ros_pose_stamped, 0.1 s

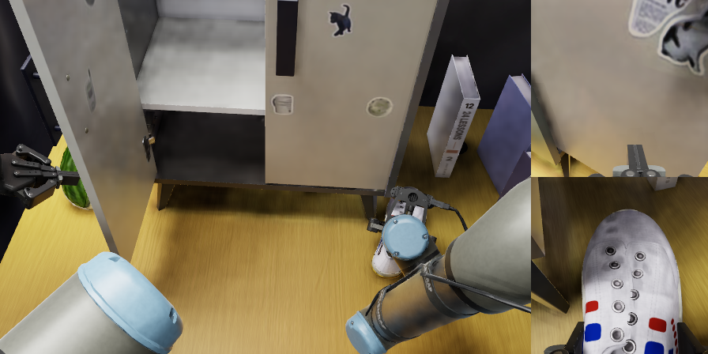R 517 -307 34, 60 -21 -77, -32 -95 0, 72. L 380 321 348, 38 -78 -50, -90 -44 0, 0. Camera -198 -33 1039, 65 3 -76, 4 -100 0
right_pose: {position: {x: 0.5173, y: -0.3071, z: 0.0345}, orientation: {x: 0.928, y: -0.154, z: 0.333, w: 0.057}}
right_gripper: {position: 0.0719}
left_pose: {position: {x: 0.3799, y: 0.3205, z: 0.3478}, orientation: {x: 0.737, y: -0.457, z: 0.423, w: 0.264}}
left_gripper: {position: 0.0001}

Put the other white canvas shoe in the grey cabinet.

right_pose: {position: {x: 0.5185, y: -0.3059, z: 0.0562}, orientation: {x: 0.928, y: -0.154, z: 0.335, w: 0.055}}
right_gripper: {position: 0.0333}
left_pose: {position: {x: 0.3800, y: 0.3204, z: 0.3475}, orientation: {x: 0.737, y: -0.456, z: 0.423, w: 0.264}}
